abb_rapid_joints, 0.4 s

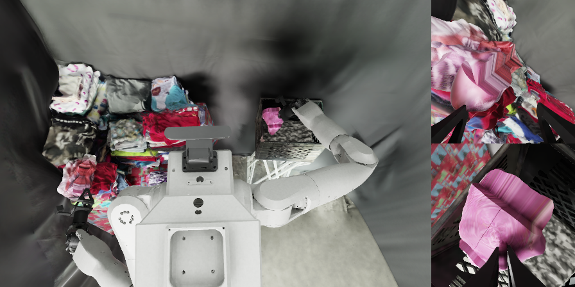R joints -61 -68 84 81 -56 -39 28, 626 -454 311, 32 25 -91, 58 -81 -2, 9. L joints -50 -8 58 -122 72 35 29, 161 565 399, 98 13 -18, 22 -61 76, 79. Camera -185 -30 1525, 47 -2 -88, -4 -100 0
T_ROB_R: MoveAbsJ [-61.5,-68.3,84.4,81.0,-55.6,-39.0,28.1], vmax, fine, tool0;
T_ROB_R: g_MoveTo 9.2;
T_ROB_L: MoveAbsJ [-49.8,-8.3,58.3,-121.9,72.0,35.1,29.4], vmax, fine, tool0;
T_ROB_L: g_MoveTo 79.3;

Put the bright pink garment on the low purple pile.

T_ROB_R: MoveAbsJ [-60.4,-79.2,77.5,98.9,-57.4,-37.9,28.0], vmax, fine, tool0;
T_ROB_R: g_MoveTo 0.0;
T_ROB_L: g_MoveTo 80.1;
